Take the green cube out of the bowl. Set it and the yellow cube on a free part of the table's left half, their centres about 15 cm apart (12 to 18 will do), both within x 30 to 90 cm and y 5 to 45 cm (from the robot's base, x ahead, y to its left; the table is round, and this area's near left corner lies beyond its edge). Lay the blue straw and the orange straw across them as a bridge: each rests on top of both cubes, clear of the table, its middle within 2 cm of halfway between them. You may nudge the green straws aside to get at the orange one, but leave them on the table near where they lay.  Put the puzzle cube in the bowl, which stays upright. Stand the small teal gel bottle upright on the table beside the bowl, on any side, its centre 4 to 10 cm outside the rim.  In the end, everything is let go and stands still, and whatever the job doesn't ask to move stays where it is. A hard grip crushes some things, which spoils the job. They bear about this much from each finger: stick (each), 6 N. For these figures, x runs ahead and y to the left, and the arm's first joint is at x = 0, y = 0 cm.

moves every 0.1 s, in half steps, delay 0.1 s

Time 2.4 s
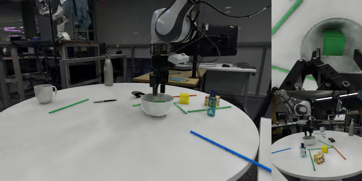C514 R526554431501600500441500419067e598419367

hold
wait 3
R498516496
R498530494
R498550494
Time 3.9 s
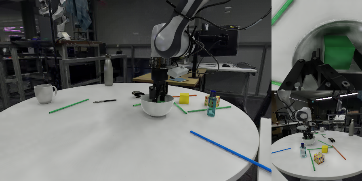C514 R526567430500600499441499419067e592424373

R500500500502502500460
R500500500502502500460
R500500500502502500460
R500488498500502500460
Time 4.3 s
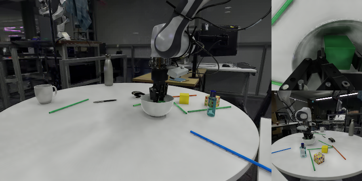C514 R526567431500600499441499419050e592425373

R500476498500502500460
R500444498500502500460
R502412498
R504382494
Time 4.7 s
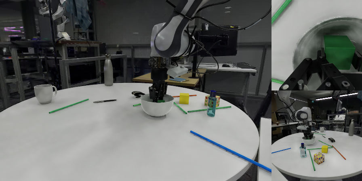C514 R526566431499600500441500419049e593424372

R508362490
R512378486
R512402484
R515440482
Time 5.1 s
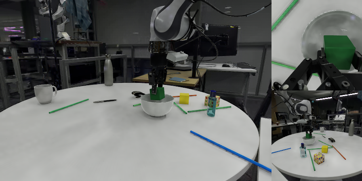C514 R525550432499600501441500419049e598419366

R514468484
R512486484
R512492484
R512492484
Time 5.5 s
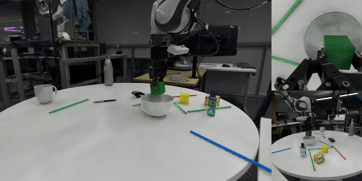C514 R525545432499600501441500419049e601417364

R512492486
R510490488
R506490490
R504492494
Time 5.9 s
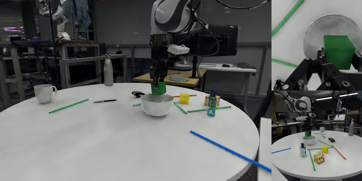C514 R526545431500600500441500420049e601417363

R504494496
R504498498
hold
hold
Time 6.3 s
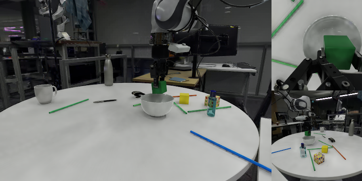C514 R526544430500600499441499420049e602416363

hold
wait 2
R484492496
R472482489
R431478470
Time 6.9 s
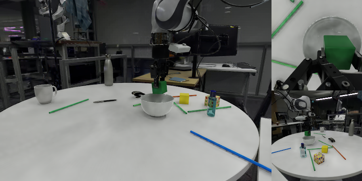C514 R526544430500600499440499420049e602416362

R393476453
R356486435
R330502429500502498490
R334544437
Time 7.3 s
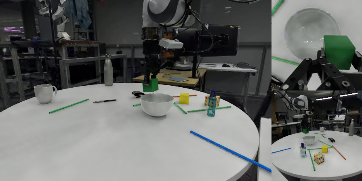C514 R513539421498600499440498420049e599417361

R343580451502502494490
R385624476502500494490
R416652497502500494490
R446648514
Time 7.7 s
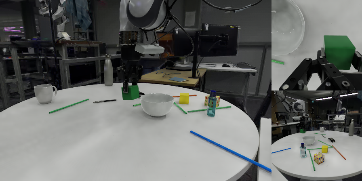C514 R494547409499600498439498421049e588423364

R463630523
R471598525506498498490
R475570525508498500490
R479550523508498500490
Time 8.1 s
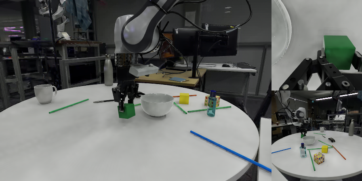C514 R491564409500600496438497421049e580431370

R481538521508498500490
R483530519508498500490
R483524519508496500490
R485522520508496498490
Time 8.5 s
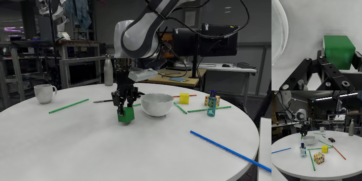C514 R490567409500600496438497422049e578433371

R485522520508496498490
R485522520508496498525
R487522518508498498525
R488508514506498500525
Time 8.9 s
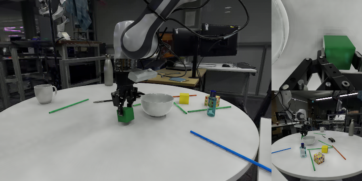C514 R489568410500600497439498421053e578434371

R490492510504498500518
R494456506502500500509
R500424504
R512402504
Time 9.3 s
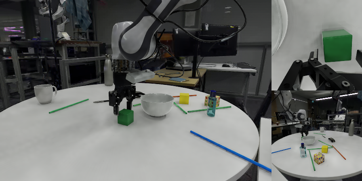C514 R487567412499600500439499421074e577435371

R524388503
R559400522498496496500
R591420543496494496500
R632448570496488496500
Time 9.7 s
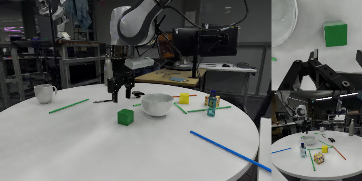C514 R487554415499600502439501421074e581430369

R659468585494482498500
R673482587494478498500
R673488585494476500500
R668492581494474502500
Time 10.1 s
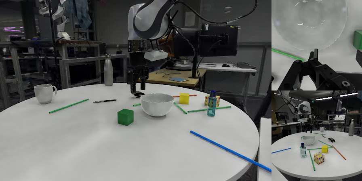C514 R506550431502600502445502417074e590425371

R660494579494472504500
R656494579496470504500
R654496579496470506500
R652498581496472506500
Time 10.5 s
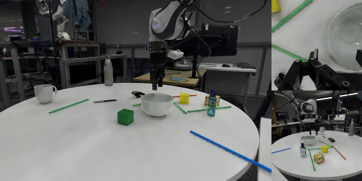C514 R530551448503600501455502411074e598423374

R650500581496472506500
R646508581498474506500
R640516582498476506500
R616532570498482506500
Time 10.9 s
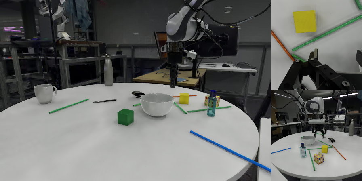C514 R553552463503600501466502406074e604423379

R594548559498484506500
R555552538498488506500
R523550521498492506500
R502534508498494506500
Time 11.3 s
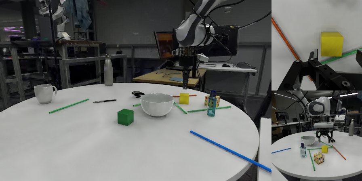C514 R569558472503600501472502404074e608425384

R494516502498496506500
R492504502498496506500
R494498500498496506500
R494496500498496506500
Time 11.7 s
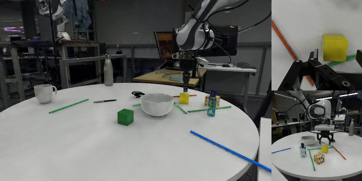C514 R569561473503600500472501404074e607426386

R494498498498496506500
R496498496498498506500
hold
hold
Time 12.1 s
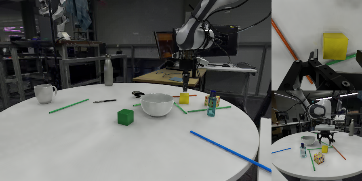C514 R568561474501600500474500404074e607426386

hold
hold
hold
hold
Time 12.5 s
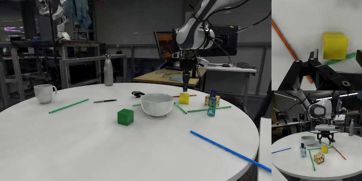C514 R568561474500600500474500403074e608427386

hold
R500518498
R500534500
R500548500
R500558500500502500500
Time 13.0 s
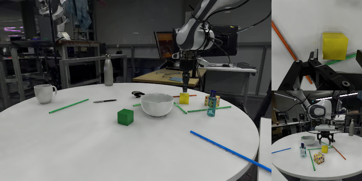C514 R568562473500600499474499403074e608427387

R500554500
R500546502
R500530504
R500516504
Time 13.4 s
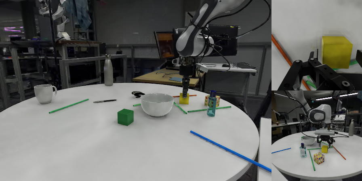C514 R568569473500600499474499404074e607430390

R500508506502502500460
R500504506502502500460
R500504504502502500460
R500504504500502498460
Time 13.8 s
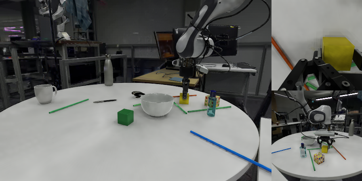C514 R568570473500600499474499404057e606431391

R500494502500502498460
R500484502500502498460
R500460502500502498460
R500436502500502498460
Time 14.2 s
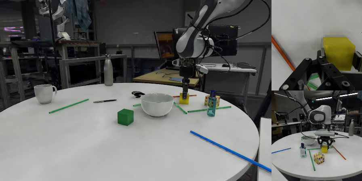C514 R568570473500600500474500404050e607430390

R500428498
R502426494
R504444490
R504464488
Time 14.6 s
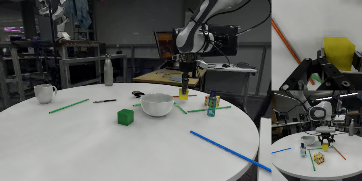C514 R568563475499600501474501404050e607428388

R504478486
R504486486
R506488486
R504488486
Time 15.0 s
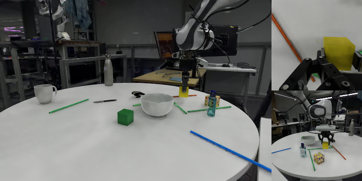C514 R568561475499600501474501404050e608427387

R504486488
R502488492
R502490494
R502496496
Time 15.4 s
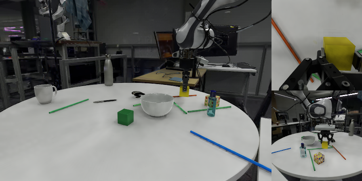C514 R568560474500600499473500404050e608426386

hold
R502504498
R502504498
hold
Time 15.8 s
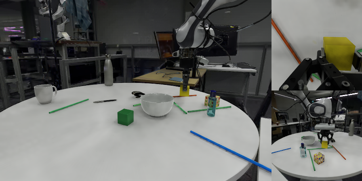C514 R568559473500600499472499404050e608426386

hold
hold
hold
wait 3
R498482502
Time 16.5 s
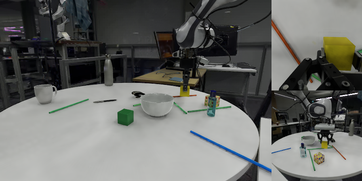C514 R568559473501600499473499404050e608426385

R496466498
R483434473500502500490
R470408445500504500490
R449406398498508500490
R432414362498512500490
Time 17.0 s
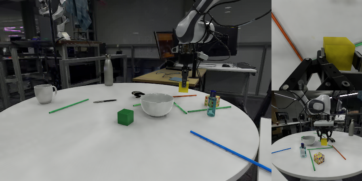C514 R565551471500600501472501404050e609422380

R423440334498516500490
R422462321496520500490
R424480320496524500490
R423490326498526500490
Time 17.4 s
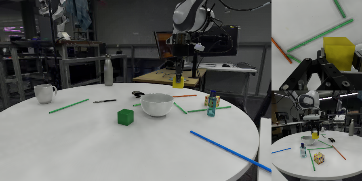C514 R552542449501600500465501407050e610415366

R421494331498526502490
R419494337500528504490
R415498339500528504490
R413500339500526504490
